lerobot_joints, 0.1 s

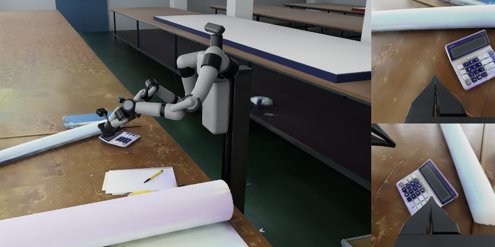R joints 16 13 -7 -148 -12 86 -20, 489 -158 88, 64 15 -75, 23 -97 0, 0. L joints -34 20 -36 -85 7 40 -44, 619 -3 83, 28 -61 -74, -91 -41 -1, 0. Torso joints 685. Base. Camera 852 1862 823, -31 -89 -34, -94 33 0
{"right_j1.pos": 16.1, "right_j2.pos": 13.0, "right_j3.pos": -6.9, "right_j4.pos": -148.3, "right_j5.pos": -11.6, "right_j6.pos": 86.4, "right_j7.pos": -19.6, "right_grip.pos": 0, "left_j1.pos": -34.2, "left_j2.pos": 19.6, "left_j3.pos": -35.9, "left_j4.pos": -85.1, "left_j5.pos": 7.4, "left_j6.pos": 40.4, "left_j7.pos": -43.9, "left_grip.pos": 0, "t1.pos": 685.5, "forward.pos": 0.0, "left.pos": 0.0, "turn_left.pos": 0.0}

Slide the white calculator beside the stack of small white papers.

{"right_j1.pos": 16.4, "right_j2.pos": 13.3, "right_j3.pos": -4.7, "right_j4.pos": -148.3, "right_j5.pos": -11.3, "right_j6.pos": 86.5, "right_j7.pos": -20.5, "right_grip.pos": 0, "left_j1.pos": -35.2, "left_j2.pos": 16.8, "left_j3.pos": -36.3, "left_j4.pos": -81.6, "left_j5.pos": 5.7, "left_j6.pos": 38.4, "left_j7.pos": -45.6, "left_grip.pos": 0, "t1.pos": 685.5, "forward.pos": 0.0, "left.pos": 0.0, "turn_left.pos": -0.1}
